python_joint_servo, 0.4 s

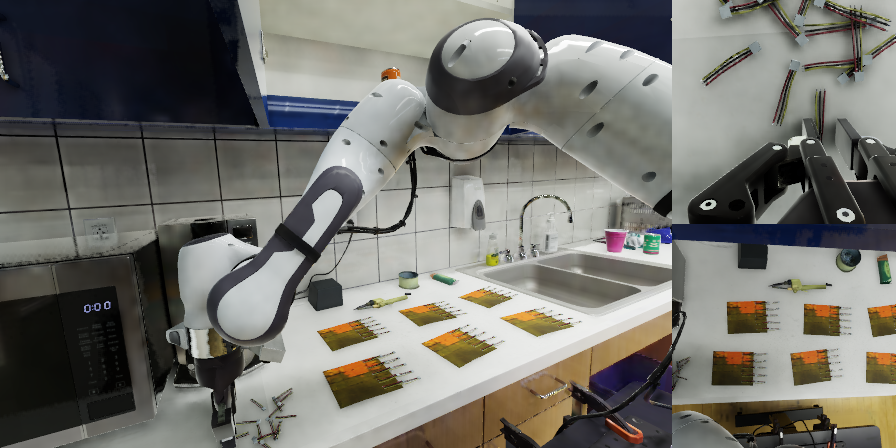R joints 26 48 27 -99 -30 139 -19, 414 509 13, -1 0 -100, -100 8 1, 20. Camera -46 487 424, 91 -39 -13, -40 -91 -5
arm.servo_j([0.459, 0.830, 0.465, -1.732, -0.515, 2.426, -0.335])
arm.gripper.move(0.020)

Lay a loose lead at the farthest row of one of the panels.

arm.servo_j([0.475, 0.846, 0.448, -1.714, -0.517, 2.429, -0.330])
